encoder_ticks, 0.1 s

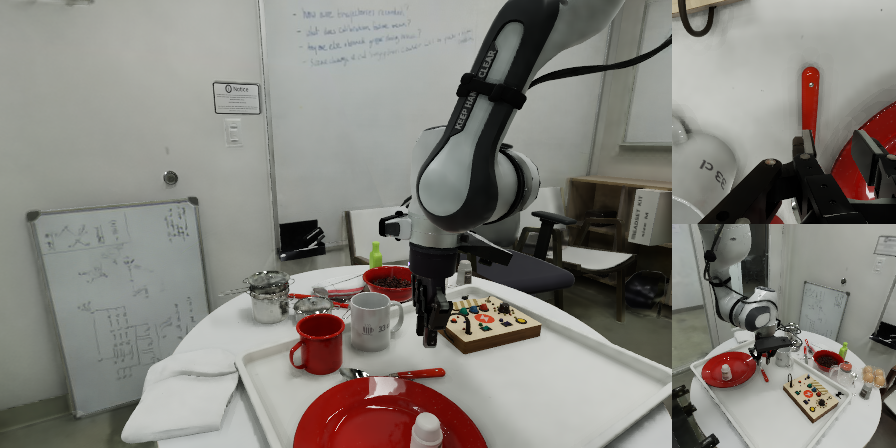R joints 3 41 5 -123 -3 164 -56, 535 96 94, 0 4 -100, -92 39 2, 34. Camera 128 485 429, 85 -46 -24, -48 -88 -2
2086,2514,2107,645,2010,3916,1408,34

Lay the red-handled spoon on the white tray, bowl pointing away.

2074,2529,2115,659,2004,3927,1388,34
